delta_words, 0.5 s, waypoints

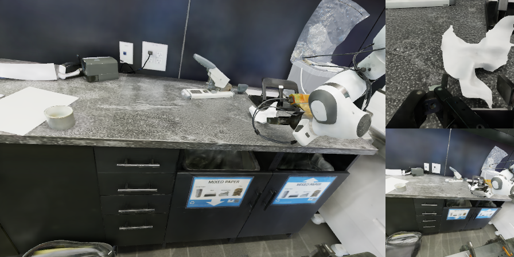R 435 384 747, -27 50 82, 95 -1 31, 65. Camera 436, 10 55 83, 98 -17 0

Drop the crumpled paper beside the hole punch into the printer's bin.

R down 11 away 8 tipnear 1 cw 1 close 65
